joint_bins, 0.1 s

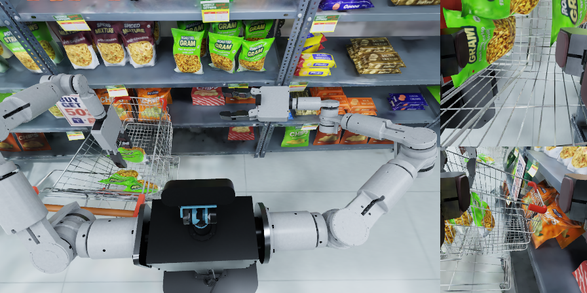R joints 7 38 141 90 23 45 -135, 576 -91 81, 20 96 -20, 98 -18 13, 101. L joints 134 -70 -98 -77 20 -66 92, 435 392 -124, -9 -4 -100, 99 -10 -9, 101. Camera -146 -30 928, 51 -3 -86, -4 -100 1

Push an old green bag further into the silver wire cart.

128 128 128 128 128 128 128 253 128 127 129 120 128 131 126 252
